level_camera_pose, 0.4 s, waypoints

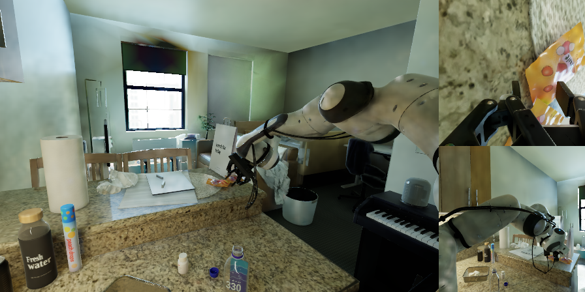R 65 382 1026, -51 78 36, -64 -62 45, 46. Camera 539, 1 19 98, 100 -3 0
R516595507449578536436438545046

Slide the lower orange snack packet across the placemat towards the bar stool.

R513599511448577536437436544045
